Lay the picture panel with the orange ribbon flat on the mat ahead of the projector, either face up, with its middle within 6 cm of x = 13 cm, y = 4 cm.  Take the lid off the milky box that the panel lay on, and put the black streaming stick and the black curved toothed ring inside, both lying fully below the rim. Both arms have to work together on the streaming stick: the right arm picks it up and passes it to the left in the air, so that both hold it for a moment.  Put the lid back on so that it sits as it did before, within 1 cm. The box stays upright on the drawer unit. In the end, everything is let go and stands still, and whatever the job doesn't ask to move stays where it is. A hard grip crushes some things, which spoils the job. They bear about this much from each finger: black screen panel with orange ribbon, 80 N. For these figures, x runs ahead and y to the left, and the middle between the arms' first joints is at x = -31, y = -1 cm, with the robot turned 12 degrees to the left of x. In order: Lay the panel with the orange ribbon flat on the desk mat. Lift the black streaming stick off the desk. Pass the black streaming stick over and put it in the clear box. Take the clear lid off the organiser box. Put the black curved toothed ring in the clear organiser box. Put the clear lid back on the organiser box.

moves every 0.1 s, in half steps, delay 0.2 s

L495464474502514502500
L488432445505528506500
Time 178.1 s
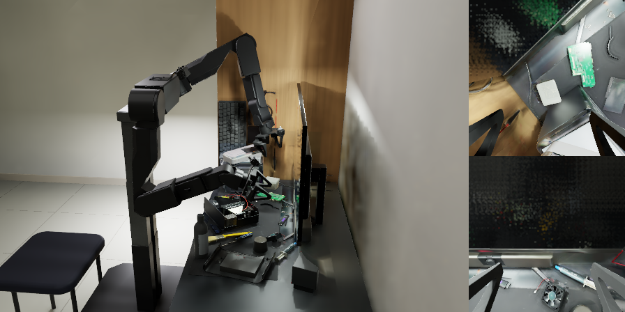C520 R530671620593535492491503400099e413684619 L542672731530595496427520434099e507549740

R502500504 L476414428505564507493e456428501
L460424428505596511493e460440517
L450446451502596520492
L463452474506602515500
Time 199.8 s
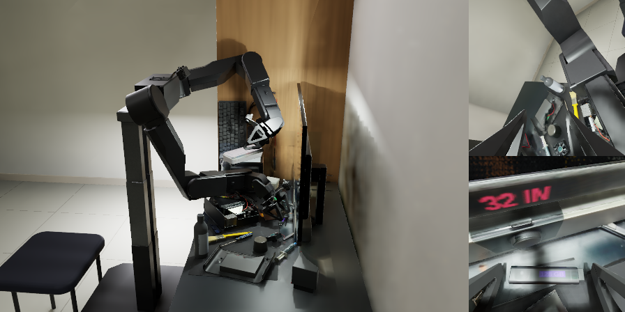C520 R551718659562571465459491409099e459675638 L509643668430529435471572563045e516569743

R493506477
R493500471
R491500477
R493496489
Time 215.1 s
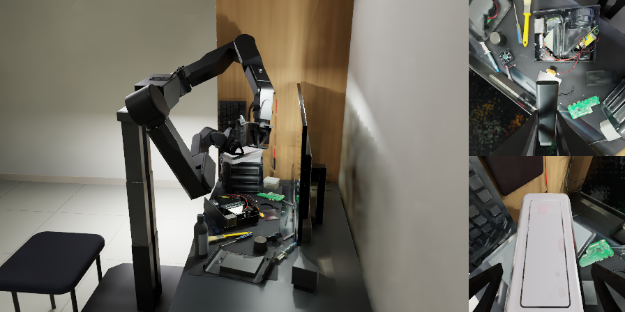C520 R500672733565559547558500419099e468670641 L521650680489595470457522587019e508550743

R496516496
R496512496
R496508498
R496506498
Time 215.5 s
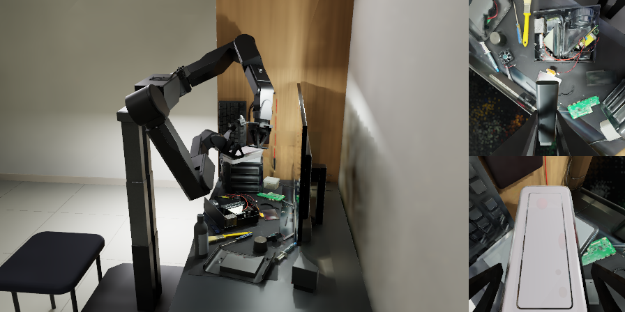C520 R500674732565559547558500419099e467670641 L521650680489595470457522587019e508550743

R496506498
R496506498
R496504498
hold
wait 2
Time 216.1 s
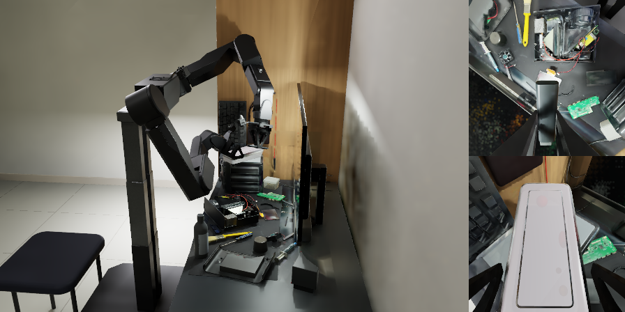C520 R500675732565560547558500419099e467671640 L521650680489595470457522587019e508550743

R500500500500500500478
R500500500500500500478
R500500500500500500489
R500500500500500500490
R500500500500500500490
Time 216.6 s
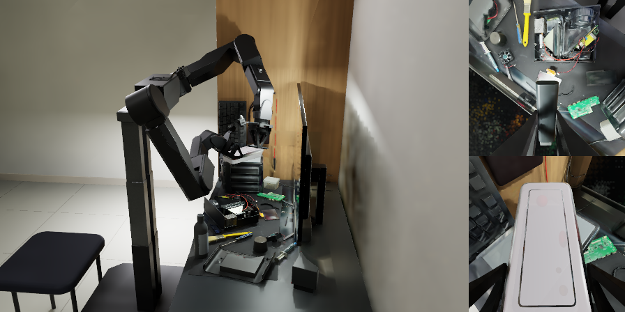C520 R500675732565560547558500419088e467671640 L521650680489595470457522587019e508550743

R500500500500500500490
R500494500
R500488500
R502472502
R504456504
R508444497508502497490
R509434491513502494490
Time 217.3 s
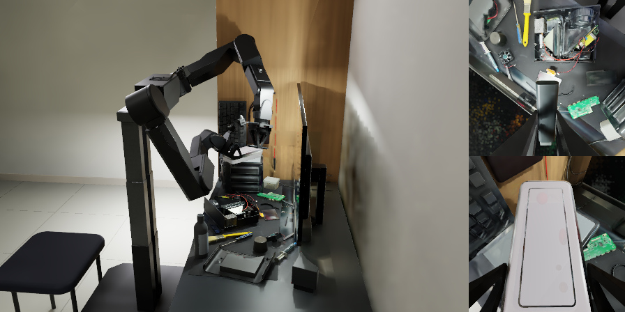C520 R499674731563563545558499419088e467670640 L521650680489595470457522587019e508550743

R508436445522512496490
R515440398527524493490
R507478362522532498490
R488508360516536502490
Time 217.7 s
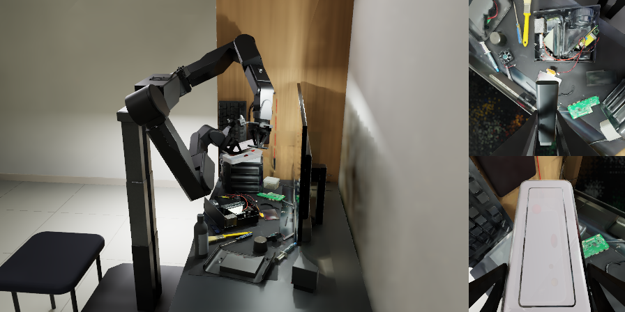C520 R501665721569556545551506414088e465671634 L521650680489595470457522587019e508550743

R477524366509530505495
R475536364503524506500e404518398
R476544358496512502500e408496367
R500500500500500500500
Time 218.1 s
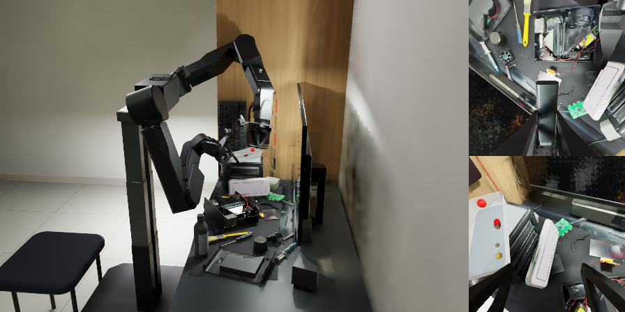C520 R498672693576556532531511406076e454675617 L521650680489595470457522587019e508550743

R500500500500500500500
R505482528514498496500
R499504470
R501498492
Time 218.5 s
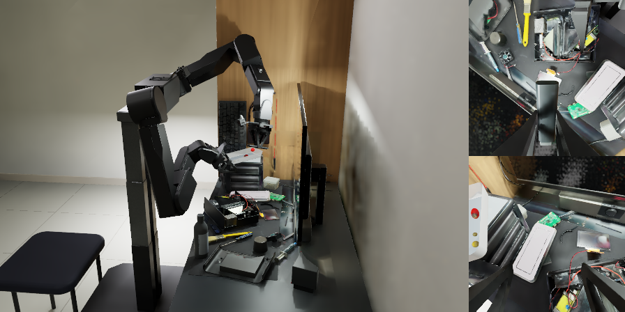C520 R496676688576557531530512405076e446676609 L521650680489595470457522587019e508550743

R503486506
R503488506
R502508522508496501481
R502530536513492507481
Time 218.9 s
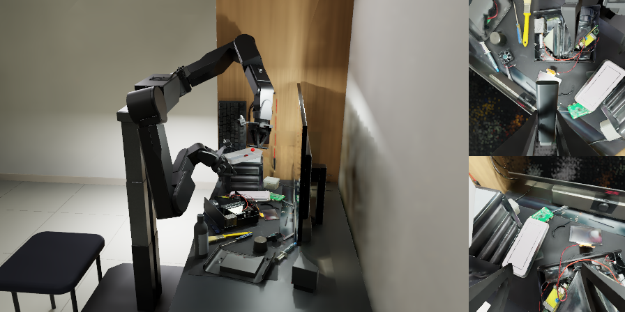C520 R496677686575559530529510405076e445675606 L521650680489595470457522587019e508550743

R496564553512488517472
R494588567511488525483
R493596563501494530473
R490598557492500533483
